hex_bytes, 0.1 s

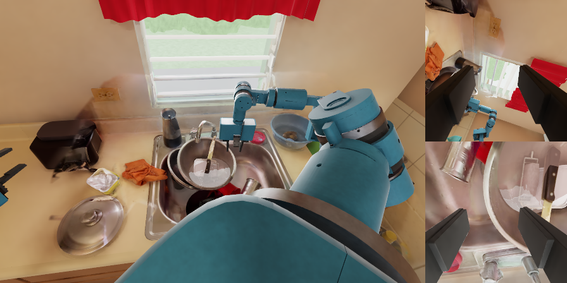R 116 663 627, 0 100 -1, -100 0 1, 50. L -502 414 334, 20 17 96, -22 -95 21, 45. Base. Head -50 45. Camera 765, 2 71 71, 100 -3 0

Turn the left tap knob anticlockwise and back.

6FB80C74F7FD7FB65A4F88008008008008008006098008007FB800800
